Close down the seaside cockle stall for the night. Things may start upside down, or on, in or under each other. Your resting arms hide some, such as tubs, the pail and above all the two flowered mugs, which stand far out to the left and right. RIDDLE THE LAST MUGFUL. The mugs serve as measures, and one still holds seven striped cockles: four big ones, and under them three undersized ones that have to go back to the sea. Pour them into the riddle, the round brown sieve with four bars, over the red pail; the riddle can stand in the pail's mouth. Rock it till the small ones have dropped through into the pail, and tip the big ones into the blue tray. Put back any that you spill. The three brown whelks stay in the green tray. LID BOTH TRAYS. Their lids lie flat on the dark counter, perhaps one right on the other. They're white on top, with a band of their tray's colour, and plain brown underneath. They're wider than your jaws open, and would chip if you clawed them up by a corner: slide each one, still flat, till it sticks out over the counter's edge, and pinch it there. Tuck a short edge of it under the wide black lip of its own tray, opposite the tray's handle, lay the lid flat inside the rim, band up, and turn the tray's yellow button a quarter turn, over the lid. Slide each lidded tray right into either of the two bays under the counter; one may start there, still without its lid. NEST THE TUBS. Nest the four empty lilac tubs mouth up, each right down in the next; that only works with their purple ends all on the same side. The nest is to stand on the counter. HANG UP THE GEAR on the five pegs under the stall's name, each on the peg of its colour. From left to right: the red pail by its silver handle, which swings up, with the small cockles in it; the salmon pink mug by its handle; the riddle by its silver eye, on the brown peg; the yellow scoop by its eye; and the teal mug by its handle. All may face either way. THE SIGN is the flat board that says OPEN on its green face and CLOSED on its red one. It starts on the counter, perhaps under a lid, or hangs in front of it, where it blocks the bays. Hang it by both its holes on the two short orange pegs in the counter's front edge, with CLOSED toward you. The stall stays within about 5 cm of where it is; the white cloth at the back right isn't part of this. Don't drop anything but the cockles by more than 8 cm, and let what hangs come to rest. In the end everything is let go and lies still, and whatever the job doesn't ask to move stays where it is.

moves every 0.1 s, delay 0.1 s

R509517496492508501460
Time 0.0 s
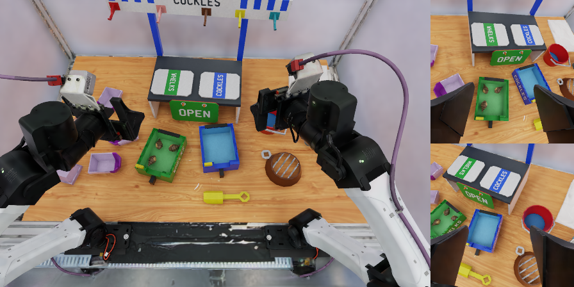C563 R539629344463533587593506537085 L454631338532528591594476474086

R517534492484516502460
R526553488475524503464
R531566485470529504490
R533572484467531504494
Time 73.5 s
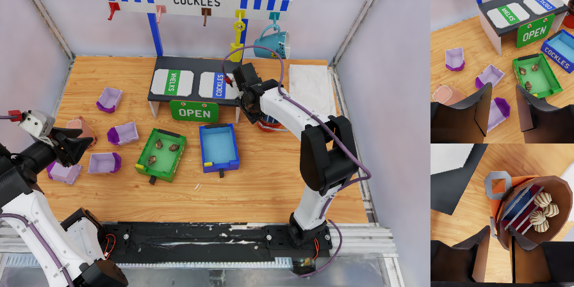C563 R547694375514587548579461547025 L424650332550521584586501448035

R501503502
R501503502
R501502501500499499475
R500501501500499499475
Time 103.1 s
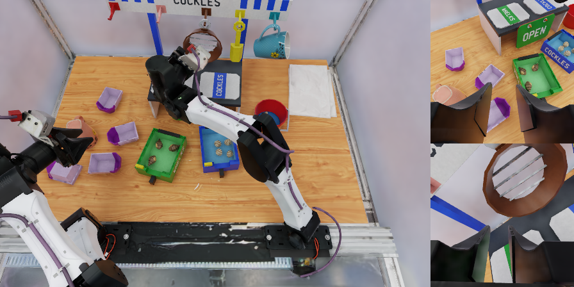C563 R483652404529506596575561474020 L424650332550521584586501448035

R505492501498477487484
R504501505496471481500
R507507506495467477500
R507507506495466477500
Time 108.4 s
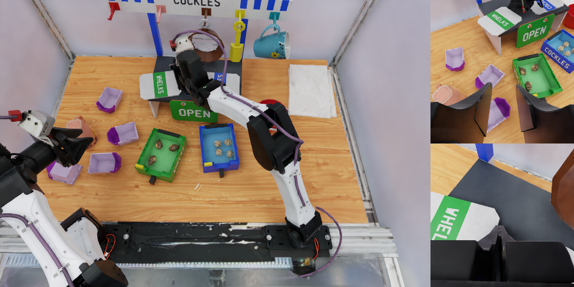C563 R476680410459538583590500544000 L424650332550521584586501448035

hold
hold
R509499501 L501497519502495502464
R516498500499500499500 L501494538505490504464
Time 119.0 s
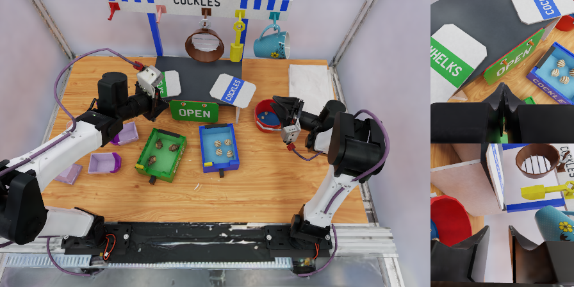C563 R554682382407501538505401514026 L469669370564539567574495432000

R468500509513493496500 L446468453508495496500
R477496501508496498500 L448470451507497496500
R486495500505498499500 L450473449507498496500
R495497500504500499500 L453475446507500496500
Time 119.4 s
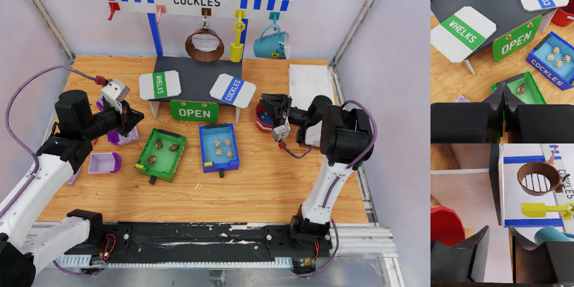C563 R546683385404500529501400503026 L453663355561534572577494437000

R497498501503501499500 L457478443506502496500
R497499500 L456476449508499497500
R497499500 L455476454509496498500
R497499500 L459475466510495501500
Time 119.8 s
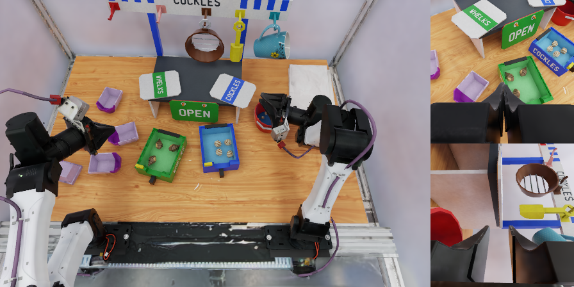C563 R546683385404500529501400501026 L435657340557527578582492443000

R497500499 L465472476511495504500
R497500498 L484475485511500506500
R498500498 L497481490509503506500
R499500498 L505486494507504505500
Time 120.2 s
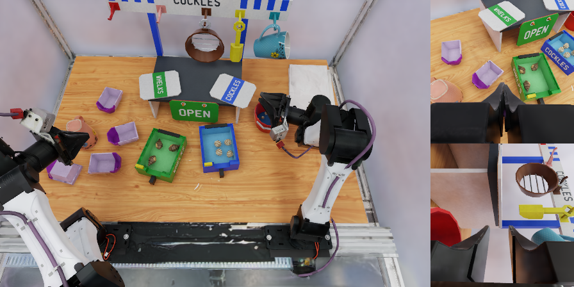C563 R546682386405500530500400500026 L423653333549523584587493451000

R499500498 L503486496507502506500
R499500498 L500485498507501506500
R499500498 L499485499507500506500
L499486499506500506500
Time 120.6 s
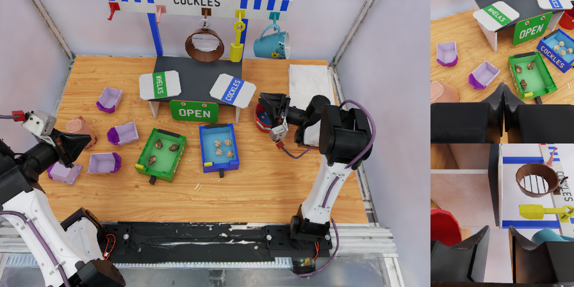C563 R545683386405500530500400500026 L424653332552522583585494448000

L499490500504499504500
L498494500502499503500
L498499501
L497500501
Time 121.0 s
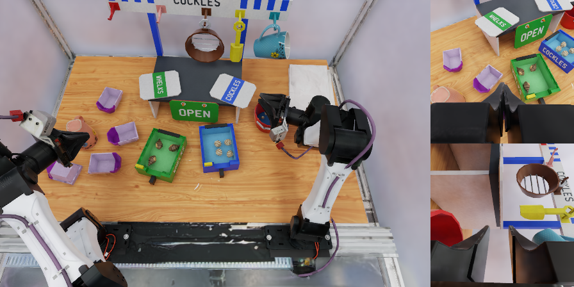C563 R545683385405500530500400501026 L425650332551521583585500447000

R500498500 L498501501
L498501501
hold
hold
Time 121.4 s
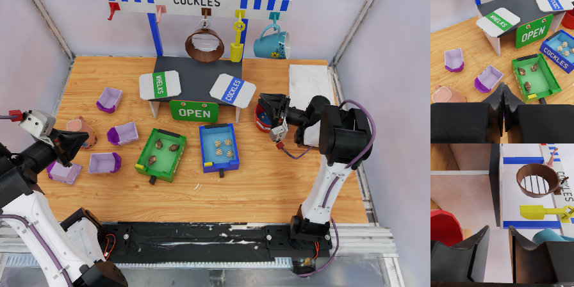C563 R545683385405500530500400500026 L424650332551521583585501448000

hold
L499502501
L499502501
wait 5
R494500504500501500500
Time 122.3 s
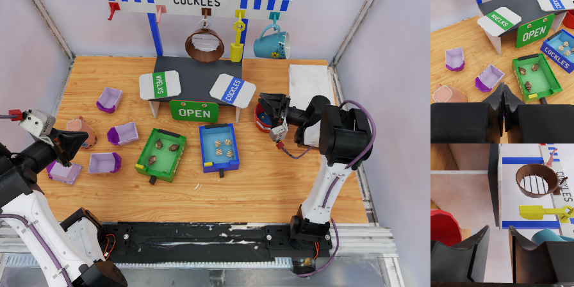C563 R545683385405500530500400500026 L424650332550521584586501448000

R487499508500502500500
R481499509
R479500510
R484499510500501500500
R488499509
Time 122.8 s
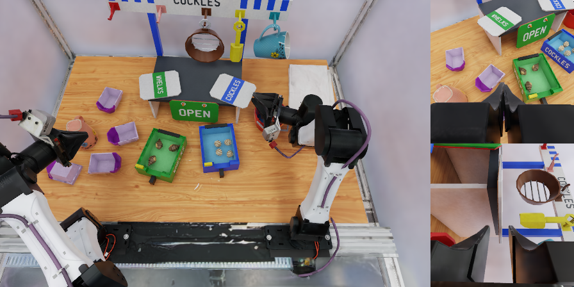C563 R539683386404500529500400500026 L424650332550521584586501448000

R495499509
R499500508
R501500508
R502500507
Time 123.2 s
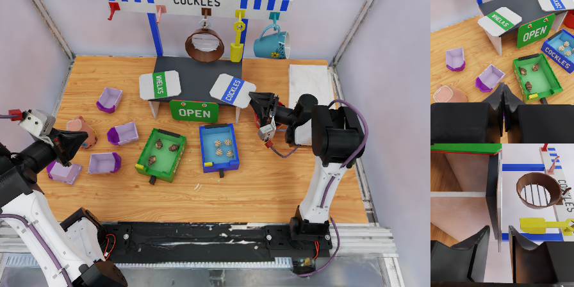C563 R536682386404500529500400500026 L424650332550521584586501448000

R502500507
R501500507
R501500506499501500473
R501503504498500501473
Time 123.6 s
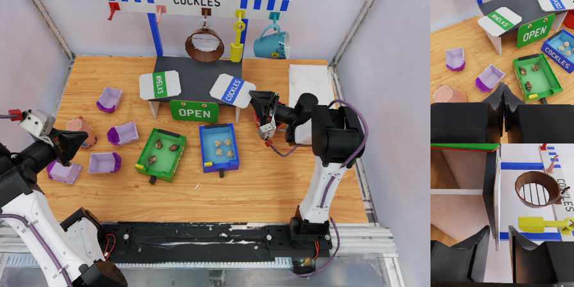C563 R536681387405500530500400498021 L424650332550521584586501448000

R501505501497500501483
R500505501498500501495
R500505500499500500495
R500503500500500500495
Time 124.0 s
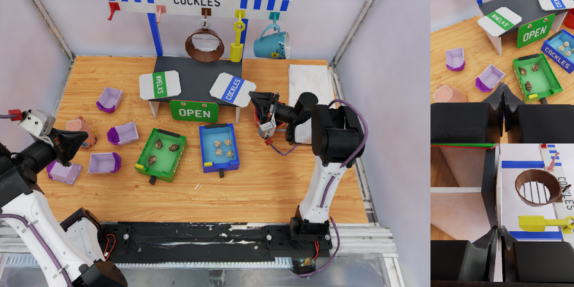C563 R536682388405500530500400500005 L424650332550521584586501448000

R506492501499501500495
R512484501497503500495
R510477490496511499495
R505470478496519497495
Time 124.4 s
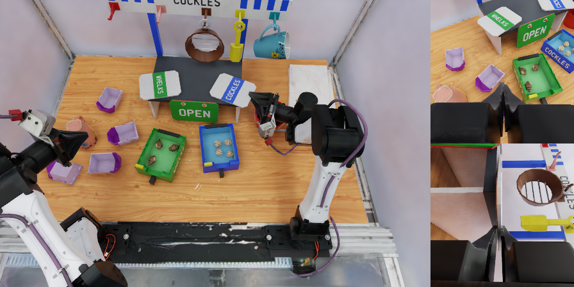C563 R536682388405500531500400502005 L424650332550521584586501448000

R498475460495528496495
R493485451494533494495
R490501445491536493495
R496512446489540491495
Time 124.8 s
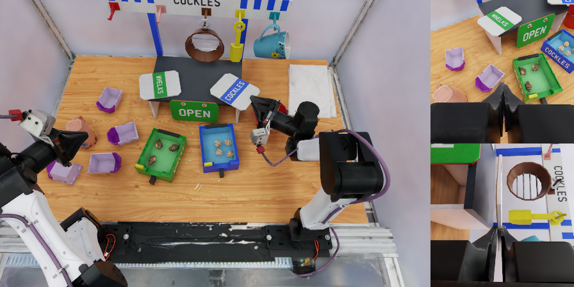C563 R534673375414505551499400507005 L424650332550521584586501448000

R508512447491547491495
R515511446492552491495
R517513442493555493495
R518516437493558494495
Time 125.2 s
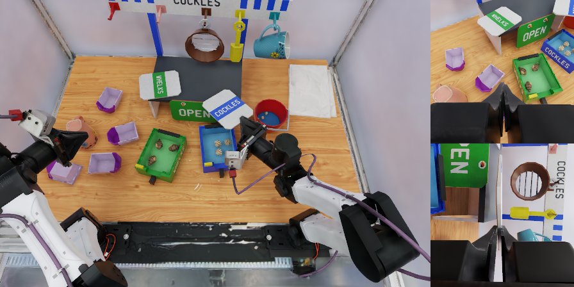C563 R526671355432512573496401512005 L424650332550521584586501448000

R505520428493555495495
R492519417496551497495
R481519429497541500495
R471516444499531504495
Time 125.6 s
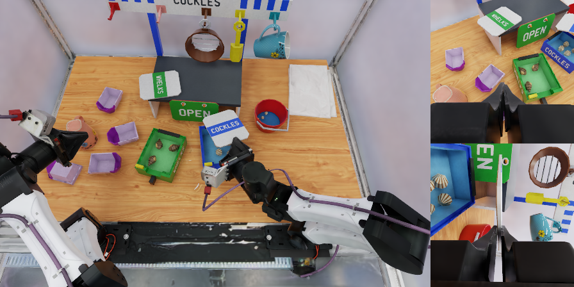C563 R520679340455525586492403524005 L424650332550521584586501448000

R480513470504524507495
R499515499505518508495
R521516519505517505495
R521514519504512503495
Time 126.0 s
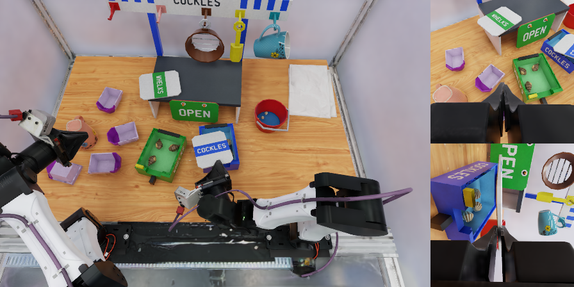C563 R509687329469527591493404526005 L424650332550521584586501448000

R516510511503508502495
R512504506502505502495
R509497503503503503495
R509495503503503503495
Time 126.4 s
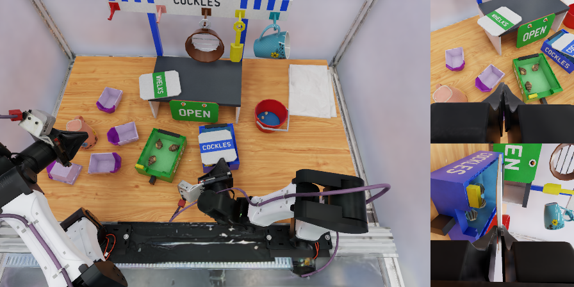C563 R512691332474527593495404526005 L424650332550521584586501448000

R509496503502503502495
R510497502502503500495
R509497502502503500495
R506497501
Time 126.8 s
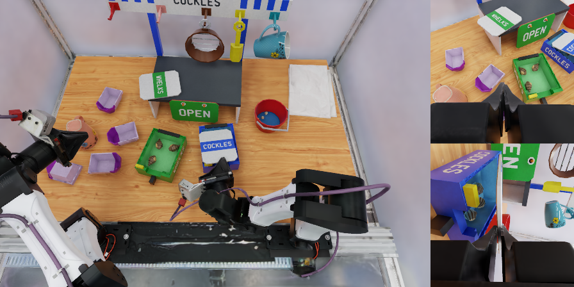C563 R513691332475525593497403525005 L424650332550521584586501448000

R503496501
R501496501
R500498500
hold
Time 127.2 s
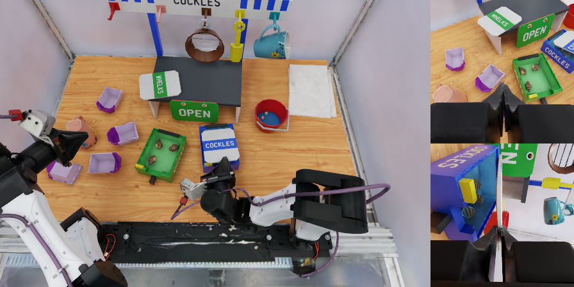C563 R514690333476524594497403524005 L424650332550521584586501448000

hold
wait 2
R498503502501500501495
R496505504502500502495
R496509505
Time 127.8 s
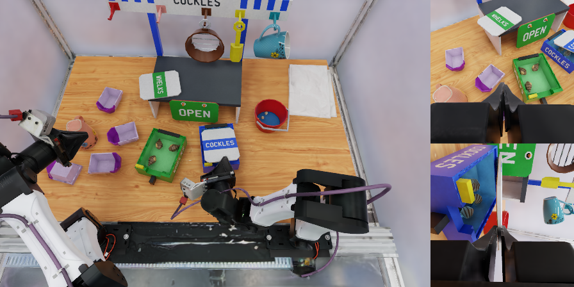C563 R514690333476523594499403523005 L424650332550521584586501448000

R497513505502501500495
R498513504
R498512503
R499511503501500499495
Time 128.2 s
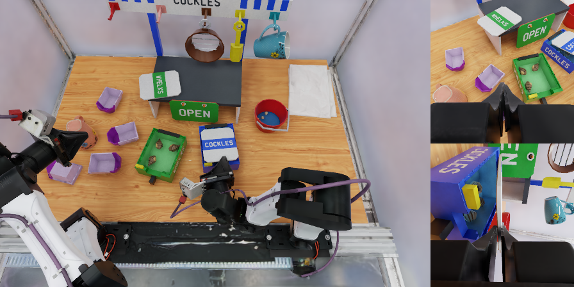C563 R513693334477521595499402522005 L424650332550521584586501448000

R500512502
R500511502
R500508501
R500505501
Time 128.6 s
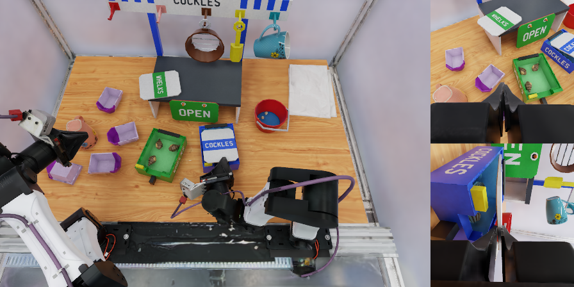C563 R513695335477520595499402521005 L424650332550521584586501448000

R499504501
R500505500
R500506500
R500505500
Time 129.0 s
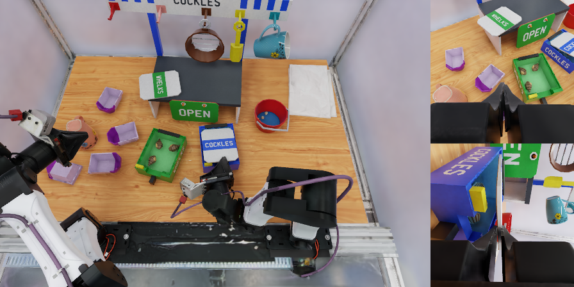C563 R513695335477520595500402520005 L424650332550521584586501448000

R500504500
R500502500
R500502500
R500502500
R500502500
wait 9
R499502502
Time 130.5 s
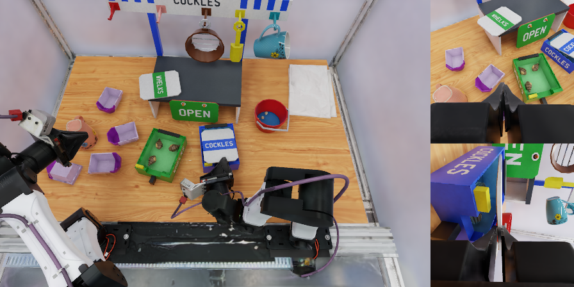C563 R513696335477520595499402520005 L424650332550521584586501448000

R498502504501500500495
R498501507
R497499508
R497498507
R497498506502499501495
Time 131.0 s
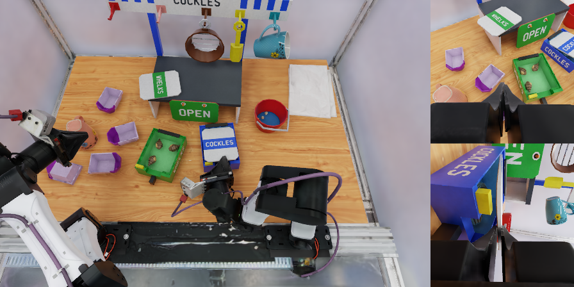C563 R514696336478519596498402519005 L424650332550521584586501448000

R496497505
R495496505501499500495
R495495505
R495494505
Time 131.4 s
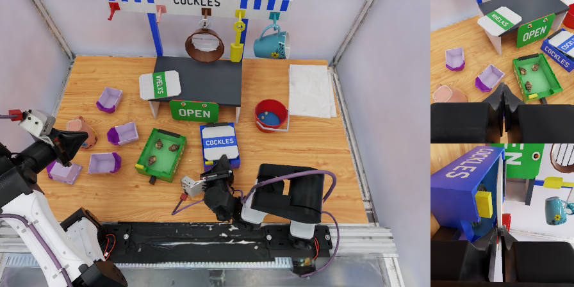C563 R514696338478518596498402518005 L424650332550521584586501448000

R495494505
R495494505
R495494504
R495494504
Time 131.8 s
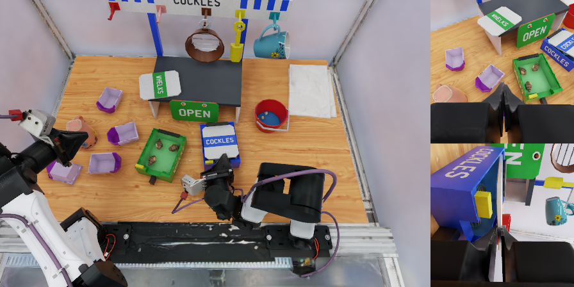C563 R514696338478519596498402519005 L424650332550521584586501448000

R494494503
R494494502
R494494502
R494494502
R494494502
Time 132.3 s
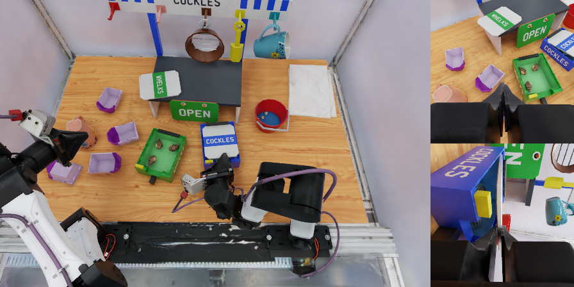C563 R514696339478519596498402519005 L424650332550521584586501448000

R495495501
R496495500
R496496500
R497496500
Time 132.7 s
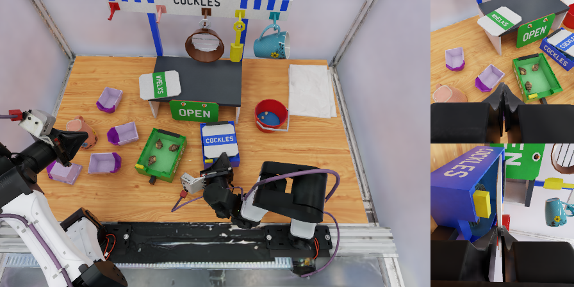C563 R514696339478519596497402519005 L424650332550521584586501448000

R497496500
R498497499
R498497499
R498497499
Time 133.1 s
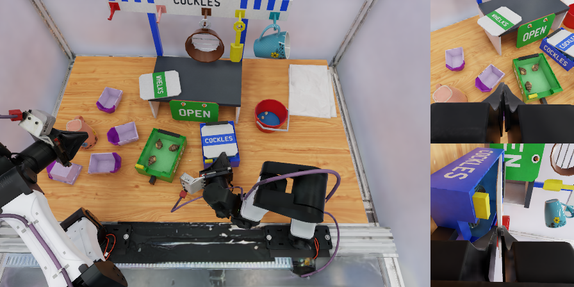C563 R513696339477519595496402519005 L424650332550521584586501448000

R499497500
R499497500
R499497500
R499498500
hold
R500498501
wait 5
R500500501502501502495
R500502503
R500504504
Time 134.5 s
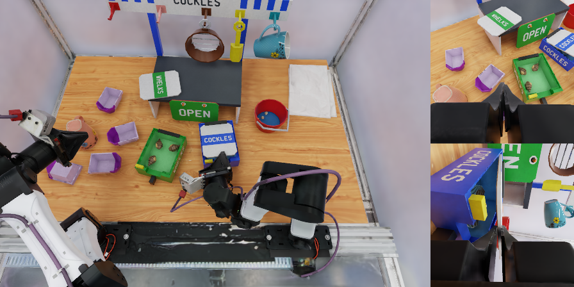C563 R512695340477518596498402518005 L424650332550521584586501448000

R501507505
R501506505
R501506506
R501505507
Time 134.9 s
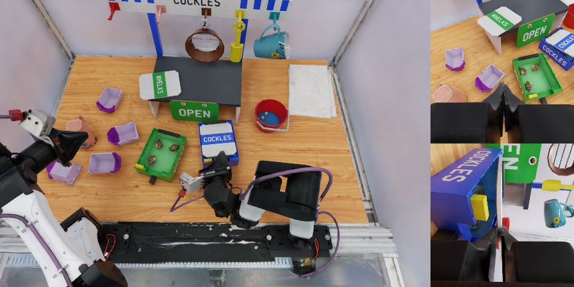C563 R512696340477517596499402517005 L424650332550521584586501448000

R501505508
R501505506
R501505504
R500505502
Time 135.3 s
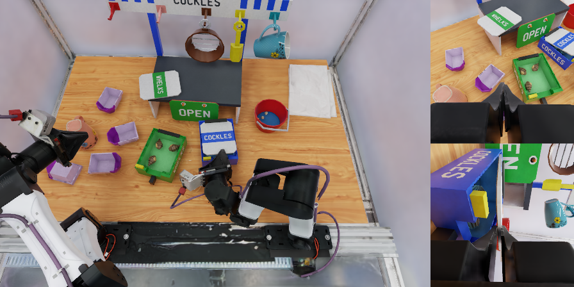C563 R512696342477517596500401517005 L424650332550521584586501448000

R500505502
R500505502
R500504501
R501503501
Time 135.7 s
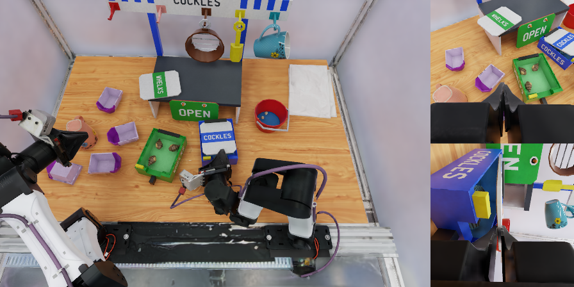C563 R512696342477517596500401517005 L424650332550521584586501448000

R501503500
R501502500
R501502500
R501502500
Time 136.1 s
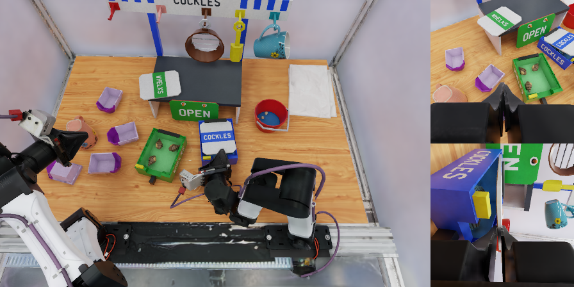C563 R512696343477516596500401517005 L424650332550521584586501448000

R501502500
R501502500
R501502499
R501502499
R501502499
R501502499
R501502499
R501502499
R501502499
R501502499
R501502499
R501502499
R501502499
hold
R500500501500501499495
R499499503501502499495
R499500504502502499495
R499501505503502500495
R499502505503501500495
R500502505503501500495
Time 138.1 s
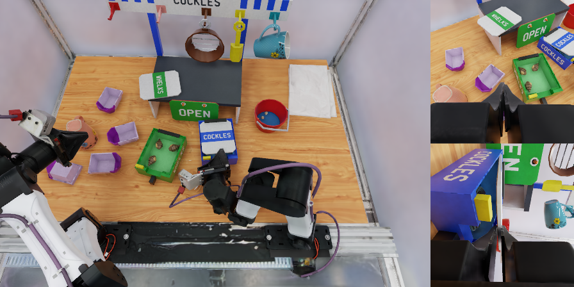C563 R512697343478516596499401516005 L424650332550521584586501448000

R500501504
R500500504
R501500503
R501500503
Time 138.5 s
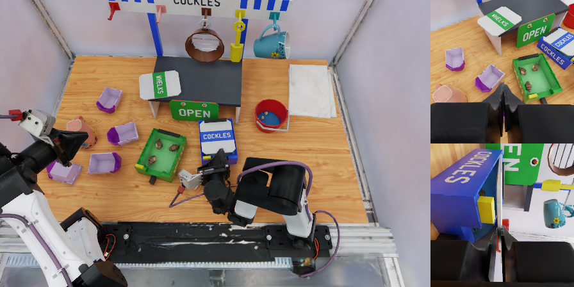C563 R511697343479514597499401514005 L424650332550521584586501448000

R501500503
R500500503
R500499502
hold
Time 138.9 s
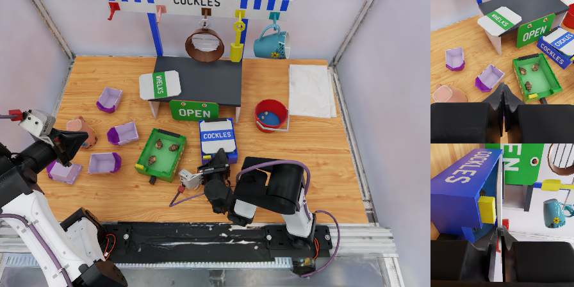C563 R512697344479514597499401514005 L424650332550521584586501448000

hold
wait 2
R500499500500500501514
R500499500500500501505
hold
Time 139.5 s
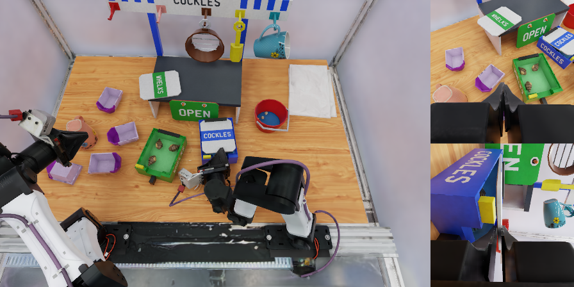C563 R512697344479514597499401514009 L424650332550521584586501448000

hold
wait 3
R499502500501500502500
R498505500501499503500
R499510501501499502500
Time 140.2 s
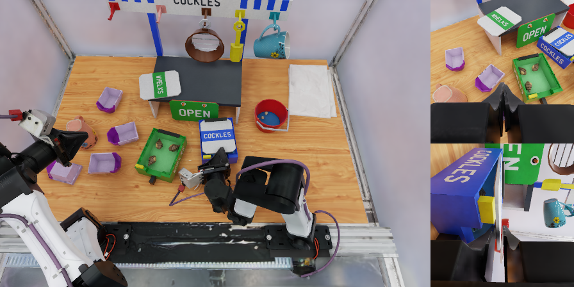C563 R512698344479514597499401514009 L424650332550521584586501448000

R500514501500500500500
R500510501500500500507
R500504501501500501507
R499498502501500503506
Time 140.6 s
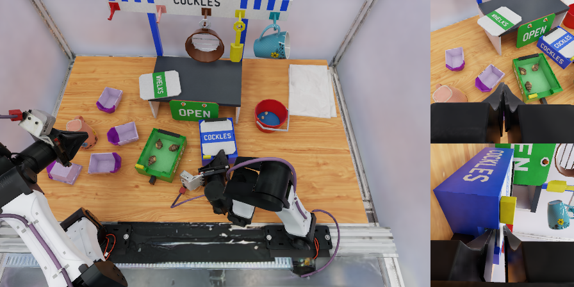C563 R512702344479515597497401514013 L424650332550521584586501448000

R499498502
hold
hold
R502500492501501500500
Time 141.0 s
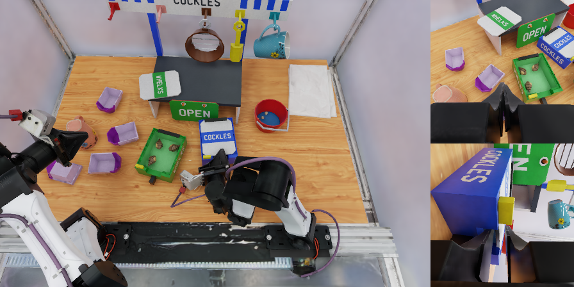C563 R512702345479514597498401514016 L424650332550521584586501448000

R506501483500502499500
R507497475
R509492470499501497500
R510483473499501498500
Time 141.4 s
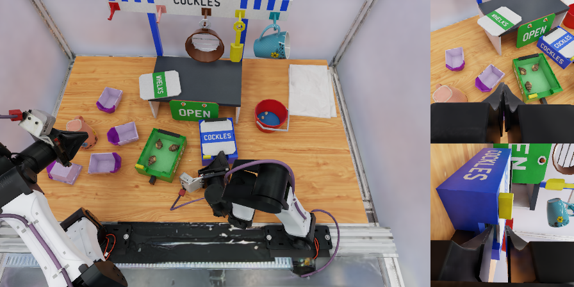C563 R512701341478514597498401514016 L424650332550521584586501448000

R510474478500502501500
R510482487
R511494491499503497500
R512505494499503494500
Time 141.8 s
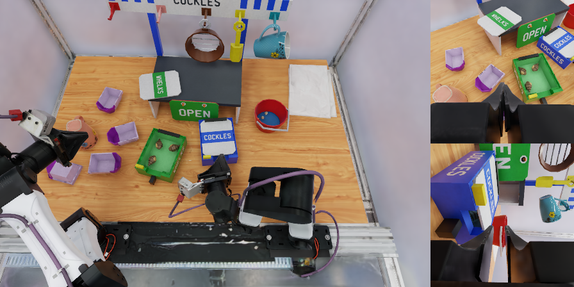C563 R511693336477511597504401512016 L424650332550521584586501448000

R511507495499502493500
R509505495499502495500
R508505495499501495500
R507504496499501496500
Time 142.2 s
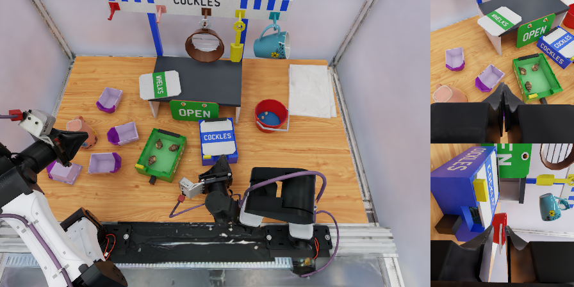C563 R513694335478512597501401513016 L424650332550521584586501448000

R505502497
R503500499
R500498500
R499497500
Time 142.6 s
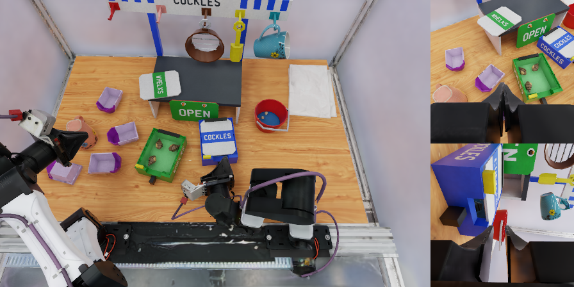C563 R515695334479514597497401514016 L424650332550521584586501448000

R499498500
hold
hold
hold
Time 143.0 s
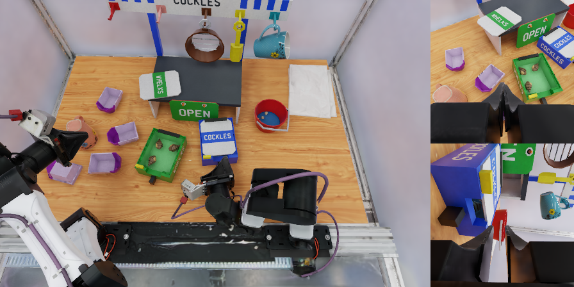C563 R515695334479514597498401514016 L424650332550521584586501448000

R500515498488492487509
R501530496475485473509
R502528493462481471507
R505525490453481472500
R502518489446485477500
